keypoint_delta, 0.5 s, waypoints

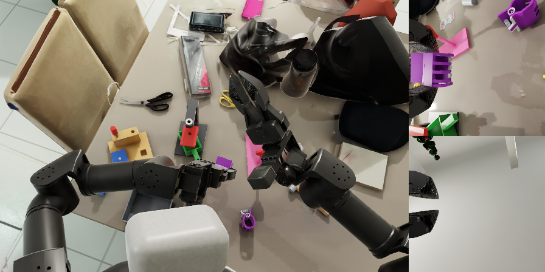R 80 618 426, -53 -64 55, 69 -71 -16, 17. L 74 1043 374, 37 82 43, -90 21 37, 48. Camera 1164, 1 91 42, 100 -1 0

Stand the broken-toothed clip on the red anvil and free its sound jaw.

R500501500503496500497502501 L382418441586474475491502485
